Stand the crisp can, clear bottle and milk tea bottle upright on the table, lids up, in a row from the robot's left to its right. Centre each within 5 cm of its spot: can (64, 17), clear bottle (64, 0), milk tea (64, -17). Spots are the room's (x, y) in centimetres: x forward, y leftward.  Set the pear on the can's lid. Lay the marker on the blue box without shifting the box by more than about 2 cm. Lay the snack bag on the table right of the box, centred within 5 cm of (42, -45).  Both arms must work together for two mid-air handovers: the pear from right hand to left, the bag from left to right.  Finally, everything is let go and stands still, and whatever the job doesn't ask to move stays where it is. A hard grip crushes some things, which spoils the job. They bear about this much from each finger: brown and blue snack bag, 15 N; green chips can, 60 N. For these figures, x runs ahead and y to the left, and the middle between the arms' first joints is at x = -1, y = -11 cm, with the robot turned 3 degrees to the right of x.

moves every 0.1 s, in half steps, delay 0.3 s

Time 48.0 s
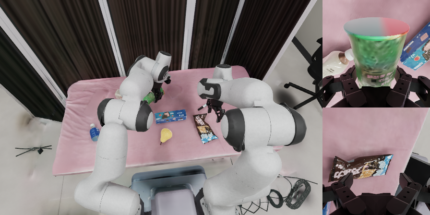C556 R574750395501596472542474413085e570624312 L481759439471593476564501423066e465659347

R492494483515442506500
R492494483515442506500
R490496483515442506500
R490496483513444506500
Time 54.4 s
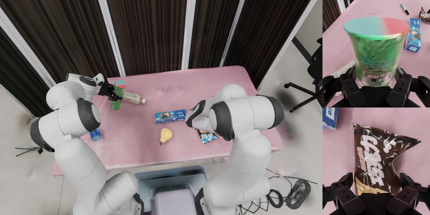C556 R563783397495599511596502528085e564631327 L431744438571566524537494407066e419641327

R499498506 L473542509523514460490
L489540511518512470490
L503534510512510479490
L511524511508506487490
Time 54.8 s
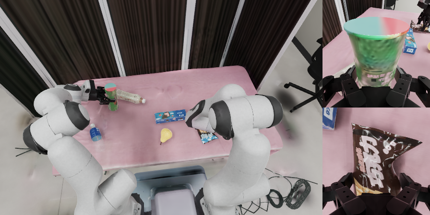C556 R563784398495599512596502528085e564631327 L422748437583549527532497405066e409649329

L513514508505506491490
L514508504505504493490
L512506501505504493490
L512508499503504494490
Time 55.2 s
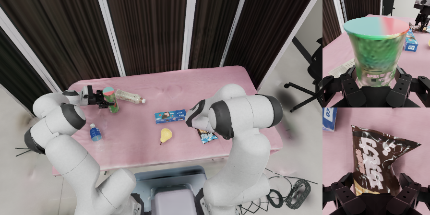C556 R563783399495599512596502528085e564631328 L419756439587540527530499405066e402658333

L512508499503504494490
L512510499503504494490
L512514497503504494490
L512514497502504496490
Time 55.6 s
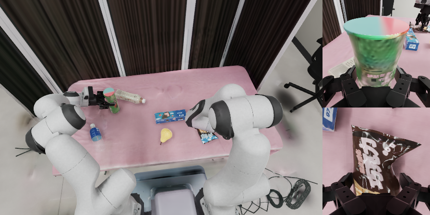C556 R563783399495599512596502528085e564631328 L419758439588539527530499404066e401660334

L512514497502504496490
L512514497
L512514497
L512514497
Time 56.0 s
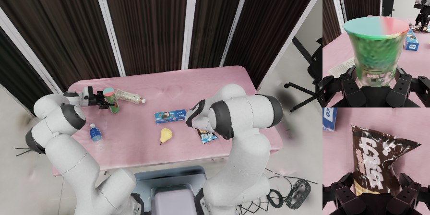C556 R563784398495599511596502528085e564631328 L419758439588539527529499404066e401660334

L512514497
L512514497
L512514497
L514514498
L514514498
L514512498
L512514497
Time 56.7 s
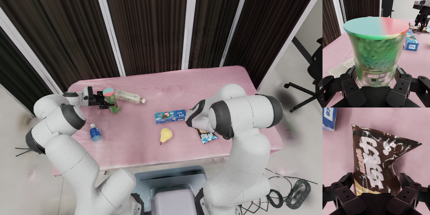C556 R563784398495599511596502528085e564631328 L419758439589538527529500404066e400661334

L512514497
L512510497
L512506497
R500500500500498500488 L512506497
R500500500500498500488 L512506497
R500500500500498500491 L512508497
L512508497
L511508495
L509508495
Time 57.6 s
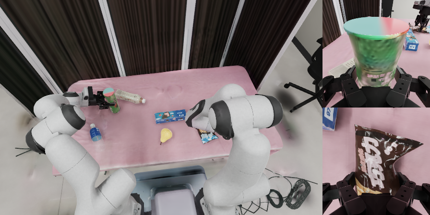C556 R563783398495599511596502529073e564631327 L420758439589538527529500404066e400661334

L507508495
L507508495
L505508494
L505508494
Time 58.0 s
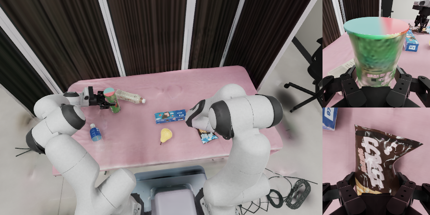C556 R563783398495599511596502529073e564631327 L420758439589537526528500404066e400661334

R502488500 L505508494498502500519
R506474501 L503506494498502500519
R524462505 L503506494498500500519
R543450509 L500504496500500502512
R563458513 L494494497
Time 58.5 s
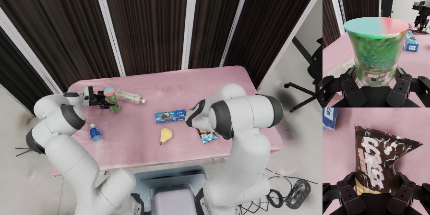C556 R564783398494599511596502529073e565631327 L421758439589537526528500404073e400662335

R575470515 L492486499
R575494515 L478480496
R571516516 L465476492
R549530514 L446466484
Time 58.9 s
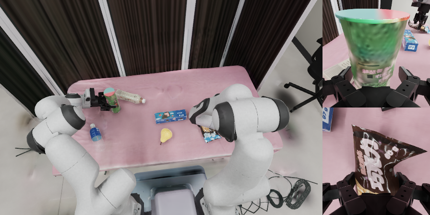C556 R571778400494599511596502529073e567629324 L422761439590536526528499404085e399663335

R529540513 L430460476
R509536513 L427450471497504508500
R498528514 L429442470496508516500
R496518516502500498512 L440430475495512524500
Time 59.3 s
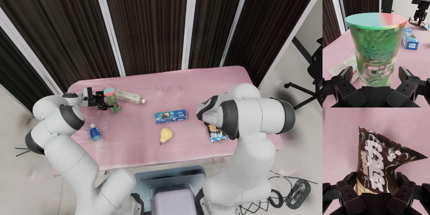C556 R581779400494599511596503529073e570630325 L416758439588538527529502404085e399661333

R500510516502500496512 L454420481495514528500
R502508514504502496509 L469410486494514532500
R502506514 L479408490492514531500
R503508510 L491408493492512533500
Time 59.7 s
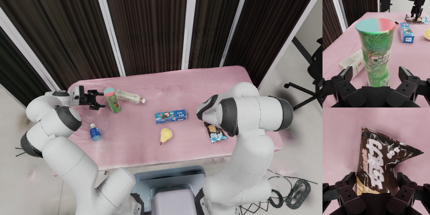C556 R580782400493599510595504530085e571631327 L405751436585546525524506403085e399658330

R499506506 L498410496492512533500
R495492511 L510412499492512533500
R490476517 L518416502492510533500
R490442515 L529424509492510533500
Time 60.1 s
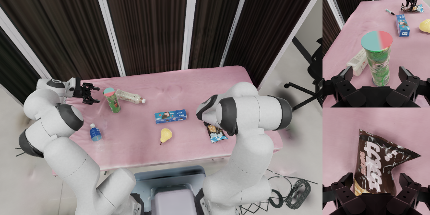C556 R581782401495599511596502529085e570631328 L401739437577560519516511402085e404651328

R493414507 L538432516494510534500
R495396493 L547448526494508534500
R498388484 L555462532496508534500
R498390486496508504500 L560478535496506536500
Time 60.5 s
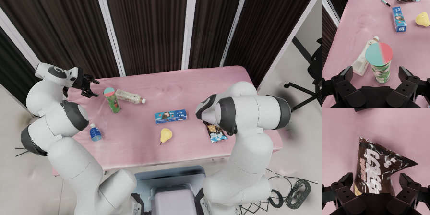C556 R580780405496599513595501530085e570631327 L404728438569571514508512401085e411645327

R497396488496512504500 L562490537496506536500
R496414498494526501500 L564496538498506536500
R495432509492540501500 L562500537498506536500
R496450522490548501460 L560504535498506536500
